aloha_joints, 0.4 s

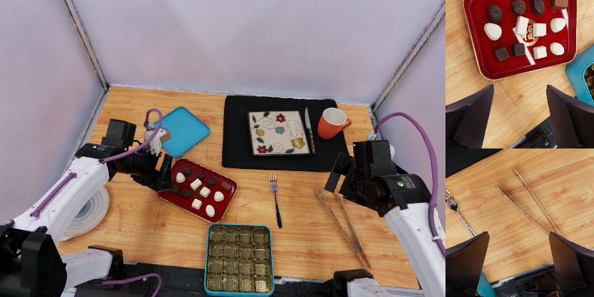R joints 10 59 58 -57 18 26, 235 -306 191, 55 -23 -80, -36 -93 2, 84. L joints -5 70 50 -41 29 12, 250 206 130, 37 -52 -77, -47 -82 32, 71. Camera -110 20 847, 56 2 -83, 8 -100 3
[-0.092, 1.225, 0.865, -0.722, 0.499, 0.205, 0.85, 0.178, 1.025, 1.018, -1.003, 0.319, 0.451, 1.00]

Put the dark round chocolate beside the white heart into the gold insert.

[-0.388, 1.811, 1.282, -0.667, 0.021, 0.025, 0.52, 0.178, 1.025, 1.018, -1.003, 0.319, 0.451, 1.00]
